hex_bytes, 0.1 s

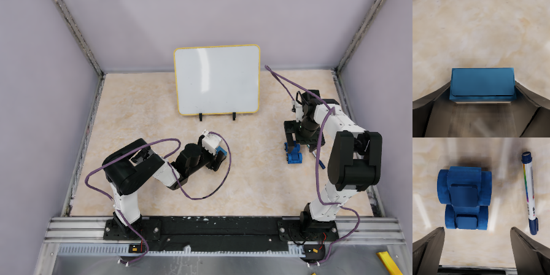R 329 904 458, -1 100 9, 100 1 4, 80. L 12 932 464, 68 33 65, 70 -1 -72, 62. Camera 960, -3 87 50, 100 4 0

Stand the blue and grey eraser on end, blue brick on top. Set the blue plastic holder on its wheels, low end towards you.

8068497F58288CC7B72718007F6802800800800C4C
